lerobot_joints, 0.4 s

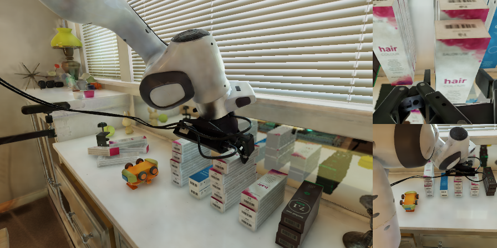R joints 3 17 -15 -122 39 164 -46, 660 -161 139, 49 0 -87, -1 100 0, 62. Camera 215 -469 388, 63 72 -28, 75 -66 -2
{"j1.pos": 2.6, "j2.pos": 17.1, "j3.pos": -15.4, "j4.pos": -121.8, "j5.pos": 38.8, "j6.pos": 163.8, "j7.pos": -45.8, "grip.pos": 70}

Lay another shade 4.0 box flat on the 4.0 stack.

{"j1.pos": 5.9, "j2.pos": 2.5, "j3.pos": -19.2, "j4.pos": -132.0, "j5.pos": 26.7, "j6.pos": 160.5, "j7.pos": -40.1, "grip.pos": 71}
